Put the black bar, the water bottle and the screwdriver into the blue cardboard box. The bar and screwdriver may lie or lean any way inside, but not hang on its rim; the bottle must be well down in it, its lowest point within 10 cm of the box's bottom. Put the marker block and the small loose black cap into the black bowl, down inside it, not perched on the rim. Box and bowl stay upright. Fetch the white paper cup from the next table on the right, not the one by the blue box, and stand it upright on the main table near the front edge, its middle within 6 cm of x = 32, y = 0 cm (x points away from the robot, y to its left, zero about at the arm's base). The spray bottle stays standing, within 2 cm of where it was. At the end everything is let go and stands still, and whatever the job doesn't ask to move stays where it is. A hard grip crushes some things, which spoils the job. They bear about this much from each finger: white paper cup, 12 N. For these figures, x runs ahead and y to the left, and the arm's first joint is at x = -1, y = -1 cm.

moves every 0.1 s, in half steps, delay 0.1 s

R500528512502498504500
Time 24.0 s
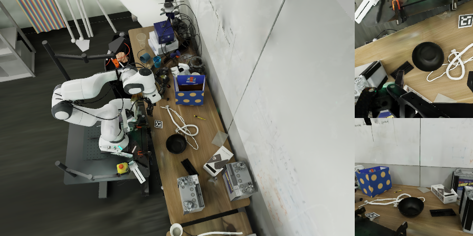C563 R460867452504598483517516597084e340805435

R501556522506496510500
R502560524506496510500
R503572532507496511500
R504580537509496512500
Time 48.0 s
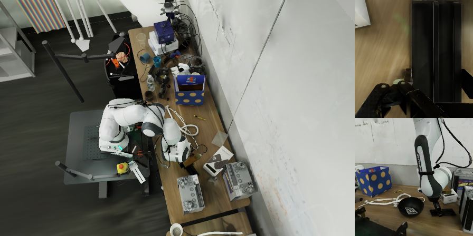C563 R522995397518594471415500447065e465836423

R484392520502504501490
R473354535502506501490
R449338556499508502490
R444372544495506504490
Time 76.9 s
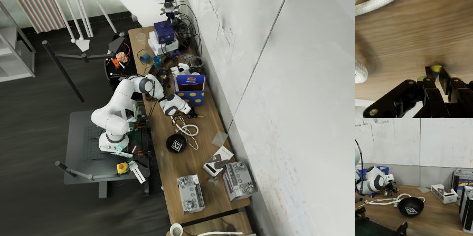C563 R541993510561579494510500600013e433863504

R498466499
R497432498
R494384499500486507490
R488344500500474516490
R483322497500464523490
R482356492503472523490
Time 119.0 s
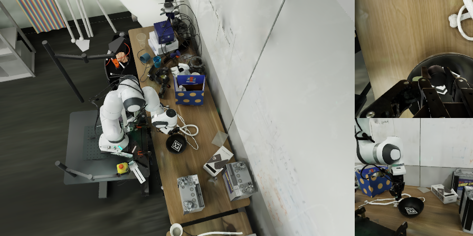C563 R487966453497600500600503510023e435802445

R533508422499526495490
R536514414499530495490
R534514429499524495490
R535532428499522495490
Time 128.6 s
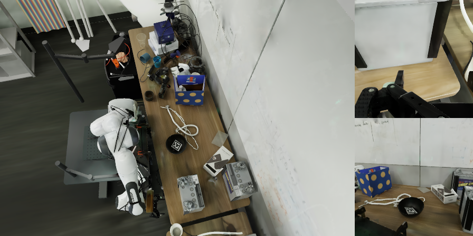C563 R480954313581558499500498400084e422817380

R499556421504516486500
R504558417503520483500
R508562406502524480500
R505558427502516485500
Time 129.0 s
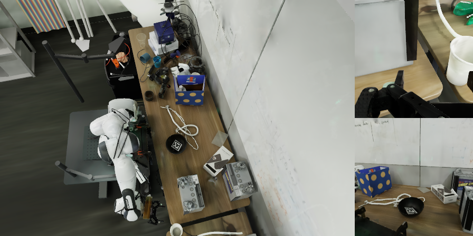C563 R480958300586549488487499401084e421825373

R507566428502516485500
R510572423500516484500
R514576420500518484500
R512572431501514487500
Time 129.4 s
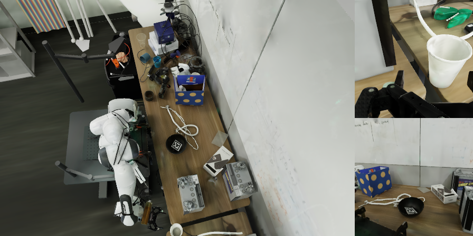C563 R480962291588543480479498402084e420833368

R516576449502510492500
R517574466503506495500
R520570477
R519566483
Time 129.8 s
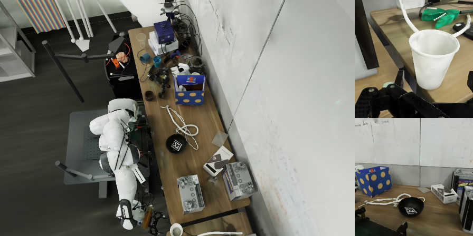C563 R483969284589538475473499404084e420842364

R515562486
R511558488
R509554489
R508554491
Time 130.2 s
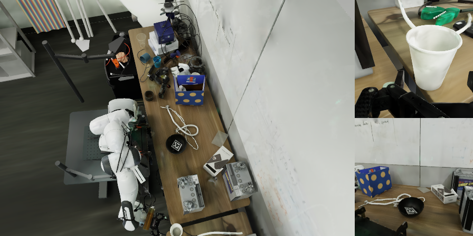C563 R485972283589537475473499404084e421847362

R507554492504502500500
R506552494
R505548496
R502542497
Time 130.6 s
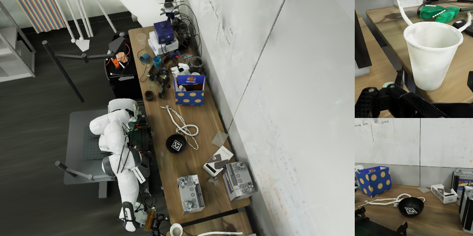C563 R486975282589536474473499404084e421849362

R501538498
R498536499
R498536499
R497532501
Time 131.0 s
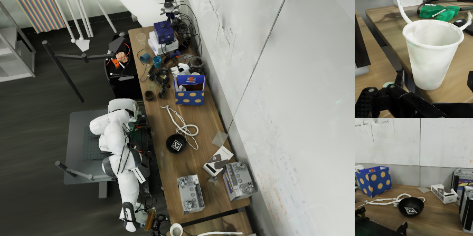C563 R486977282590536474473499404084e422851361

R498524499
R499514497
R499504497
hold
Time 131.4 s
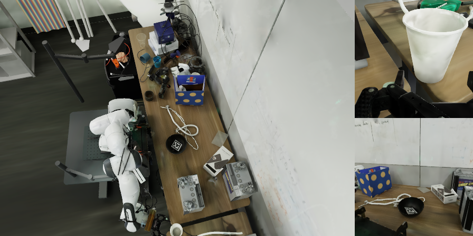C563 R486980282589537474472500404084e422854361

R500494500
R501496503
R500496504
R499496506
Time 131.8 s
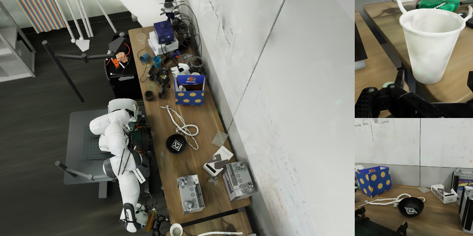C563 R486980281589537474472501404084e422854361

R499496506
R499496506
R499496506
R499496506
R500496504
R500496504
R498496503
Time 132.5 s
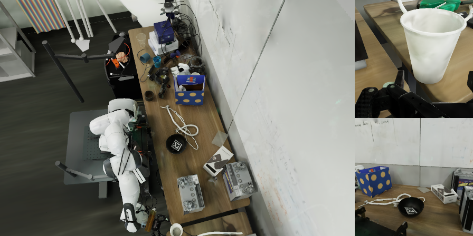C563 R486980281589537475472501404084e422854361

R498498503
R498498503
hold
hold
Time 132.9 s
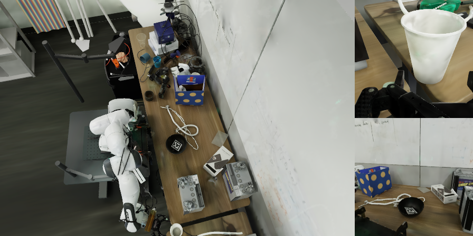C563 R486980281589538475472501404084e422854361

hold
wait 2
R517512494
R536522486
R556530479
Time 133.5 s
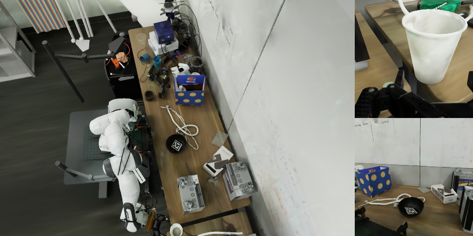C563 R487980282589538475472501404084e422854361

R568538470
R572542468
R572544468
R565542468
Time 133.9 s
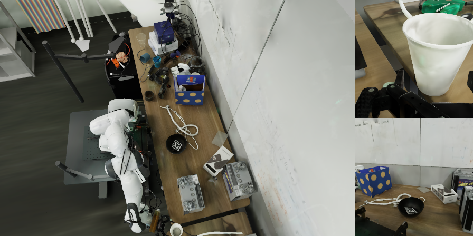C563 R494981280589538475473501404084e424857361

R557538469
R541532473
R526528478
R515524481
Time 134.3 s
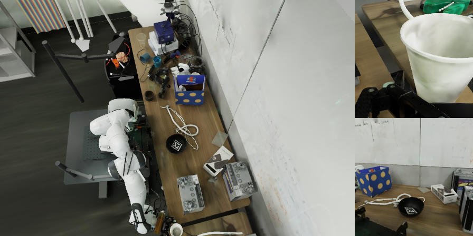C563 R501984279589539476474501404084e426862362

R512520484
R512518484
R511518485
R511516488
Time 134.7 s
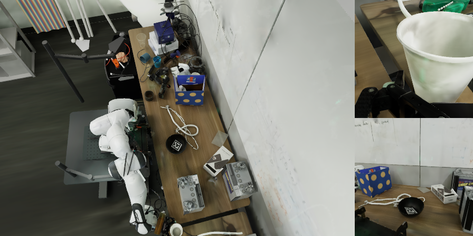C563 R502985278589538475473501404084e427864362

R509512492
R506506494
R502500497
R499498497
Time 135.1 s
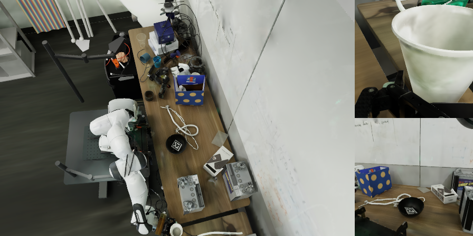C563 R503987277589537475472501404084e427867362

R497496498
R497498501
R496478502
R498456503
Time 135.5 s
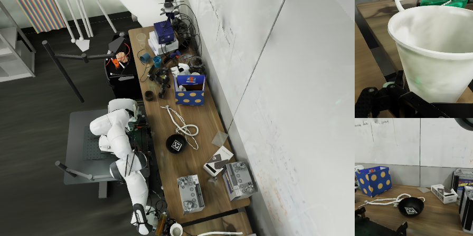C563 R503987276589538474472501404084e428867362

R500436504
R498420508
R488398516
R479382525
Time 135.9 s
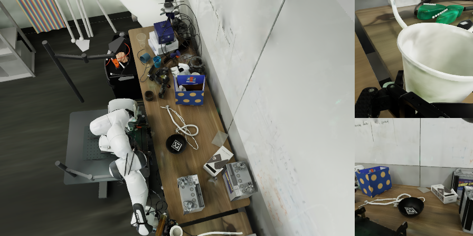C563 R504980273589536474472500404084e428863362

R470370531
R464366539502496504500
R469400542502496504500
R475438543502496504500
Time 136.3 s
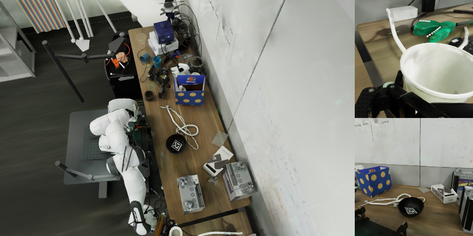C563 R502963272589536472471499404084e427850364

R481472545504496505500
R485492542505494503500
R488498537503494502500
R491494532503494502500
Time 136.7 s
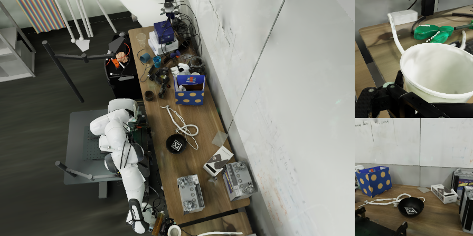C563 R500959274589537473471500404084e426843366

R495488525
R497486517
R499488509
R501492505
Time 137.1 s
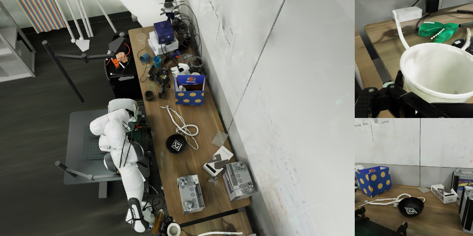C563 R499958277589539475472500404084e425841366

hold
hold
R500502496
R499502495
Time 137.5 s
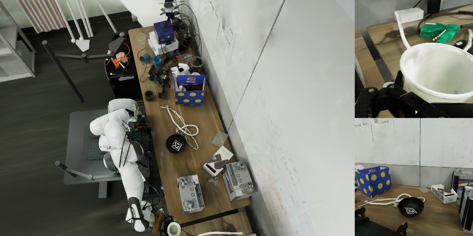C563 R500957278589538475473501404084e425840367

R500504493
R500504496
R502504497
R502504497
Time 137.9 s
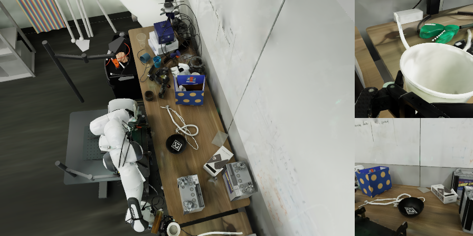C563 R499957278589538475473501404084e425840366

R502506497
R502506497
R502504497
R503504495
R503502495
R503502495
R502502497
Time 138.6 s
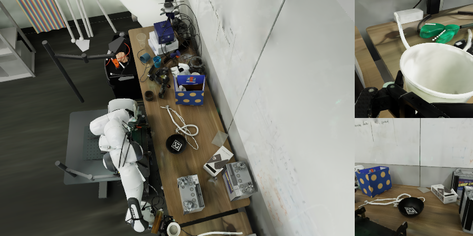C563 R499957278589538475473501404084e425840366

hold
hold
hold
hold
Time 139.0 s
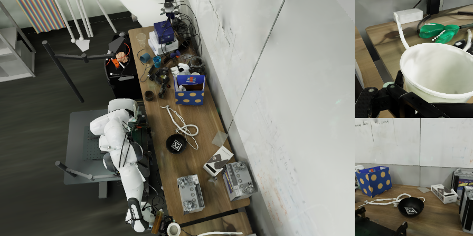C563 R500958277589538475473501404084e425841366

hold
R494496531499490502500
R488492560499478502500
R486492556500480500500
R477486572500476500500
R470478584498474499500
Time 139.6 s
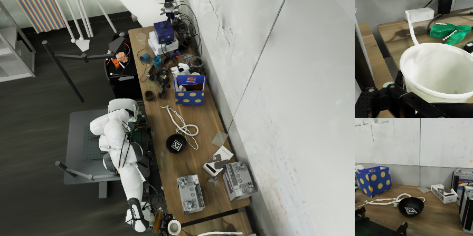C563 R500959283591538483482501402084e424841366

R465472600497468501500
R465468609497466501500
R463466612497466501500
R465466612497466501500
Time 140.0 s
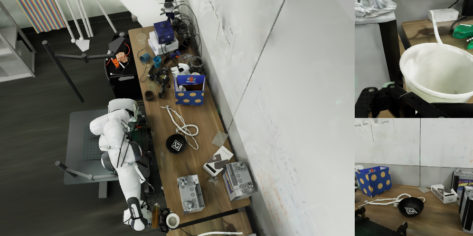C563 R498958295593537499499501400084e423838366

R464466613498466499500
R464466613498464499500
R464466606498466499500
R465466604497466501500
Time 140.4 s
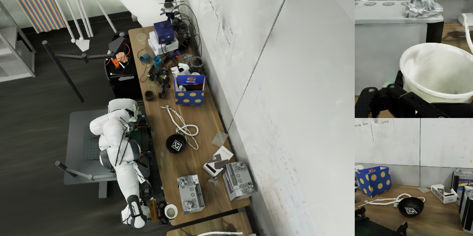C563 R494956312591537519520501402084e421834368

R464466606497464501500
R468468599497466501500
R467468601497466501500
R468470604497464501500
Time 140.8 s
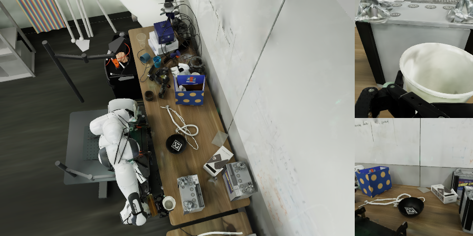C563 R491954324586537534536501407084e421831369

R470472596497466501500
R471470599496464500500
R471470601496462500500
R472472592496466500500
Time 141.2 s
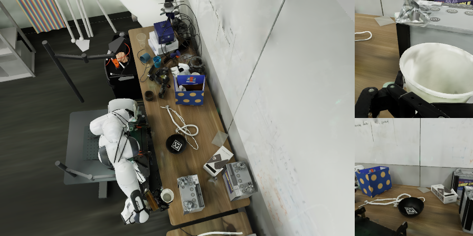C563 R487952337578537550553501415084e421829370

R473472595497464501500
R471470599497462501500
R471472590497466498500
R470470591497466498500
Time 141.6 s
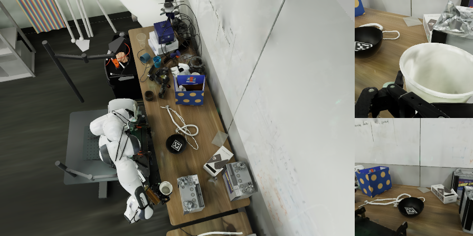C563 R484951352565537566571502429084e423827373

R467470597497462498500
R470472587497466498500
R471470590496464500500
R471470594497462498500
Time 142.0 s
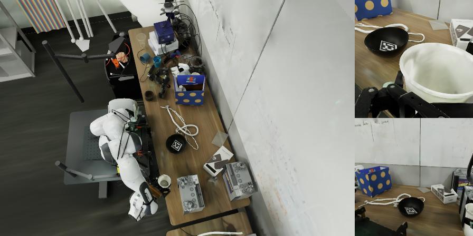C563 R480950362554536576581501442084e425825375

R473470586497466498500
R473470591497464498500
R472470597497462498500
R473470586497466498500
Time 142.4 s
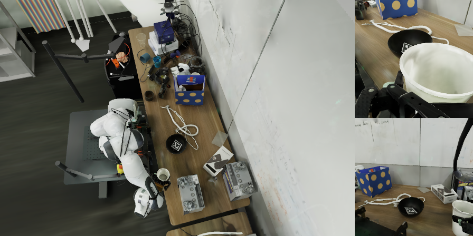C563 R477948374538537585591502459084e428823378

R476470590498464496500
R473468595498460496500
R475470578499468497500
R475472583499462497500
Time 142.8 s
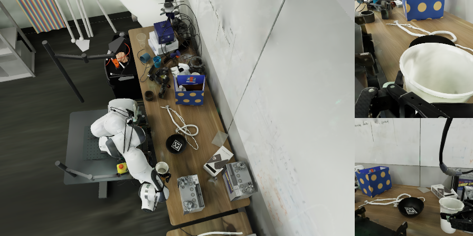C563 R473947386521537591597502477084e431821382

R472472588498458496500
R470474591498450496500
R472474597498448496500
R472474592500446496500
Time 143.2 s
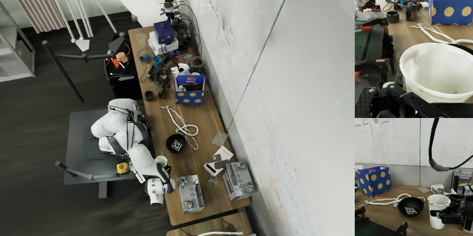C563 R470945397500537593600502499084e434819387

R472476588500446496500
R472478581500446496500
R472478576500446496500
R473480570500444496500
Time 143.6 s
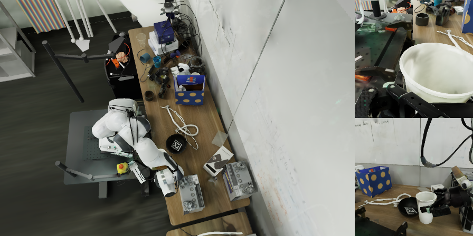C563 R467945409474537589596502528084e439819393

R474480566500444496500
R477482560499444497500
R480482555499444497500
R482482547502444497500
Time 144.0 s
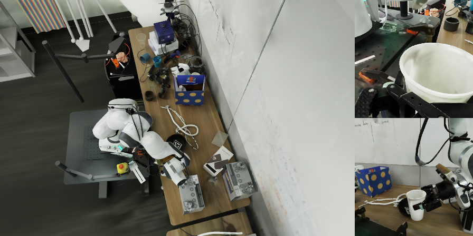C563 R464944419449537578584502554084e444818399

R484484544502444497500
R487486539502446497500
R490490538503446499500
R489492535503444499500
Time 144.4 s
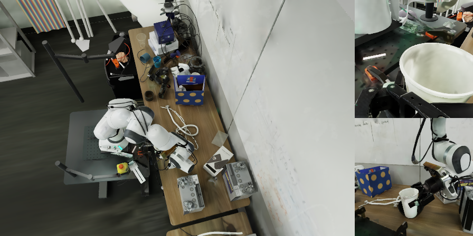C563 R462944426428538558563501578084e448819407

R493494533503444499500
R494498531504444500500
R494500527504446500500
R496500519504460500500
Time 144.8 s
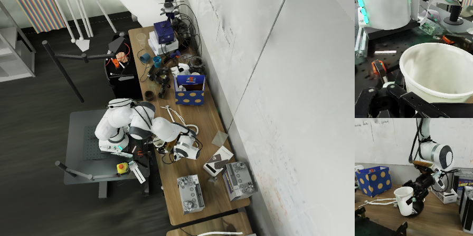C563 R461944431416539538542502591084e451819413

R496498514503464502500
R496498511505464503500
R497496510505466503500
R498498515503462502500
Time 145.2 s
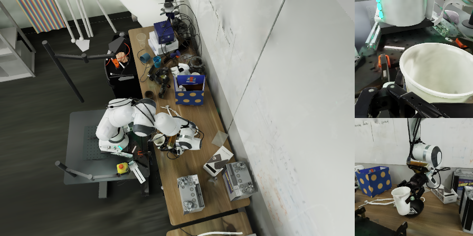C563 R460945433410539521523502597084e454820418

R499500518503458502500
R500498516503462502500
R499496513503474502500
R499494506503486502500
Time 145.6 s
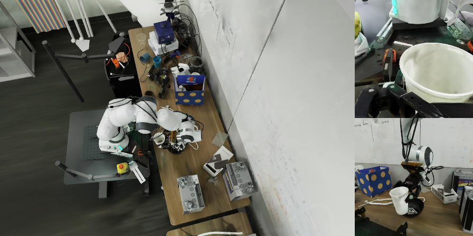C563 R460946435408539504505502600084e456821423

R497492501505494503500
R498492496505496503500
R498492499
R498492499
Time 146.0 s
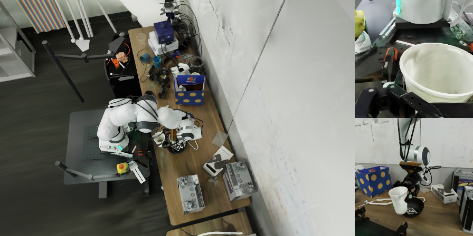C563 R460946435408538500501501600084e456822425

R498496499
hold
hold
hold
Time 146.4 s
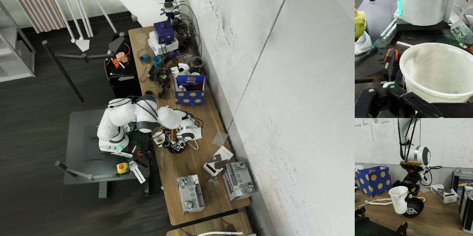C563 R460945435407538500500499600084e456822425

hold
hold
hold
hold
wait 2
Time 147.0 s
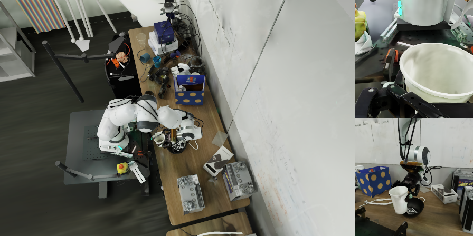C563 R460945435407538500500500600084e456822425

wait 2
R500502504500492500500
R500504507500482500500
R501506510500466500500
R501508510500456500500
R501510514500450500500
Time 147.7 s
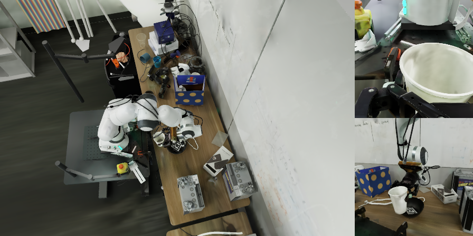C563 R460946435408538492491500600084e457822428

R501512514500448500500
R500512512502448501500
R499512509502448501500
R499512506502448501500
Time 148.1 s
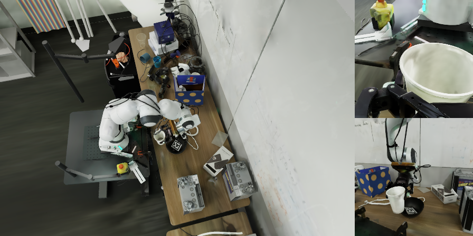C563 R461947438413538468466500594084e458823435

R496510507502448501500
R496510507502448501500
R495512509502448501500
R497514510503448499500
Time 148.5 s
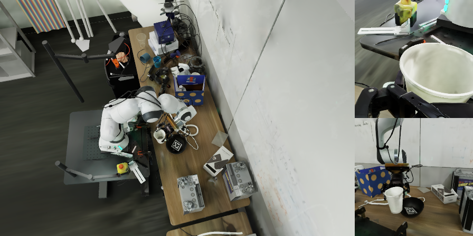C563 R461948439424536447443499582084e458824442

R497516510503448499500
R498520511505448499500
R497522512505448499500
R497526512505448499500
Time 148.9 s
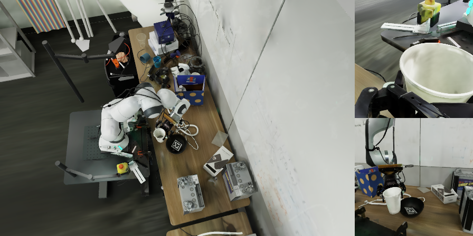C563 R462950441440535429423499564084e457824449

R497528512505446499500
R496532511507446500500
R496536511507446500500
R496552511506450501500
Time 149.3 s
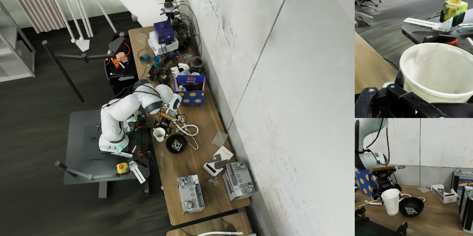C563 R462953442460535415409499542084e456824455

R495566509506454501500
R493584505507468500500
R490592501507482500500
R490584497506494497500
